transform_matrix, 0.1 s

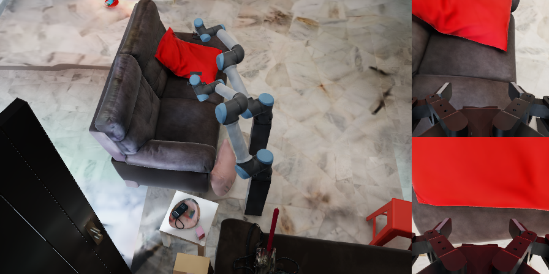R 571 -1008 685, -4 -35 -94, 99 -13 1, 85. L 539 -395 766, 4 -57 -82, -100 -7 0, 85. Camera 253 1661 3057, 6 -56 -82, -99 -10 0
right matrix: 0.128 0.991 -0.037 0.571 0.927 -0.132 -0.350 -1.008 -0.352 0.011 -0.936 0.685; gripper: 0.085
left matrix: 0.058 -0.998 0.035 0.539 -0.817 -0.067 -0.573 -0.395 0.574 0.005 -0.819 0.766; gripper: 0.085

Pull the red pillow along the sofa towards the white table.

right matrix: 0.142 0.989 -0.045 0.566 0.902 -0.148 -0.406 -1.033 -0.408 0.018 -0.913 0.644
left matrix: 0.057 -0.998 0.036 0.539 -0.816 -0.068 -0.574 -0.395 0.575 0.004 -0.818 0.766
